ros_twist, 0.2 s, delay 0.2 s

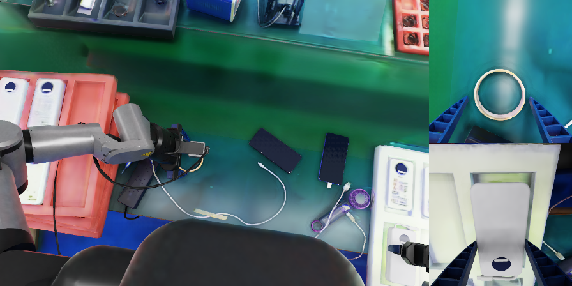R 125 -545 57, 0 -1 -100, 5 100 -1, 70. L 312 113 28, 3 -34 -94, -100 -8 -1, 98. Camera 142 -3 948, 24 3 -97, 14 -99 0

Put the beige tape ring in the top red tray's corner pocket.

right_twist: {linear: {x: 0.000, y: 0.001, z: -0.024}, angular: {x: 0.00, y: 0.00, z: 0.00}}
right_gripper: {position: 0.029}
left_twist: {linear: {x: 0.004, y: -0.007, z: -0.024}, angular: {x: 0.00, y: 0.00, z: 0.00}}
left_gripper: {position: 0.099}
